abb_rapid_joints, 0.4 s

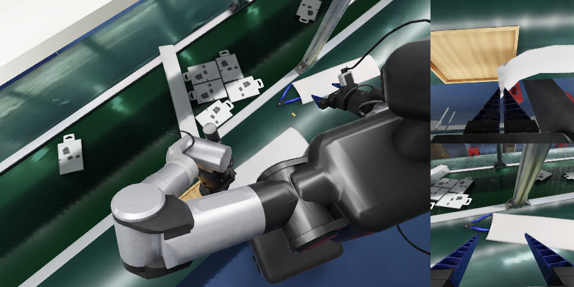R joints 25 -13 8 -135 -13 49 -93, 334 -213 97, 79 14 -60, 16 -99 -2, 103. L joints 6 109 -24 -142 89 57 28, 93 312 140, -24 -10 -97, 31 -95 2, 9. Camera 6 374 1004, 28 -11 -95, -35 -94 0
T_ROB_R: MoveAbsJ [24.6,-12.8,7.9,-135.1,-13.1,48.9,-93.2], vmax, fine, tool0;
T_ROB_R: g_MoveTo 103.4;
T_ROB_L: MoveAbsJ [5.6,109.2,-24.0,-141.6,89.4,56.9,28.3], vmax, fine, tool0;
T_ROB_L: g_MoveTo 8.5;

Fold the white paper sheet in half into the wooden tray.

T_ROB_L: MoveAbsJ [0.7,132.7,-48.8,-131.5,117.5,35.4,68.3], vmax, fine, tool0;
T_ROB_L: g_MoveTo 0.0;
